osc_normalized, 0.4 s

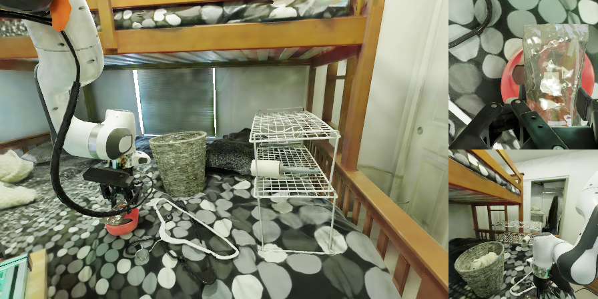R 336 267 89, -11 8 -99, -72 68 14, 54. Camera 226 -487 511, 57 77 -30, 80 -60 -1

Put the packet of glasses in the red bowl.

[-0.002, -0.003, -0.019, 0.000, 0.000, 0.000, 0.70]
